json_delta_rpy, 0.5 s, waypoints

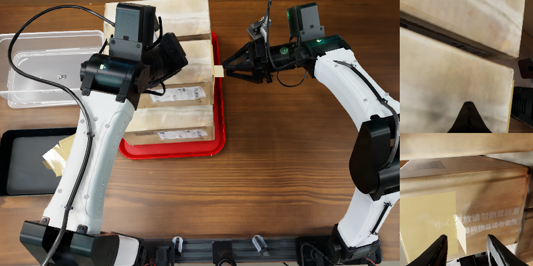R 409 -1 226, -2 96 -29, -2 -29 -96, 34. L 399 115 301, 55 -36 -75, 21 -81 54, 0. Camera 34 67 920, 30 1 -95, -4 -100 -2

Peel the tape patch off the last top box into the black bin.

{"right": {"position": {"x": -1.8, "y": 0.7, "z": 5.2}, "rotation": {"roll": 0.4, "pitch": -0.7, "yaw": 0.3}}}
